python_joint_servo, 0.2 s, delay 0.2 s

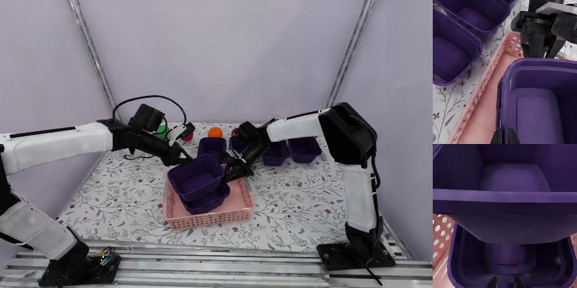R joints 37 117 81 -39 -58 -72, 242 -33 94, -40 75 -52, 89 46 -1, 12. L joints -39 85 64 -27 25 8, 263 93 180, 21 -71 -68, -87 -45 20, 5. Camera -225 11 638, 78 -3 -63, -5 -100 -2
right.servo_j([0.646, 2.050, 1.409, -0.678, -1.007, -1.260])
right.gripper.move(0.012)
left.servo_j([-0.677, 1.487, 1.119, -0.474, 0.438, 0.140])
left.gripper.move(0.005)

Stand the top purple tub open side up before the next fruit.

right.servo_j([0.648, 2.052, 1.410, -0.686, -0.992, -1.249])
right.gripper.move(0.011)
left.servo_j([-0.530, 1.473, 1.139, -0.533, 0.383, 0.113])
left.gripper.move(0.000)
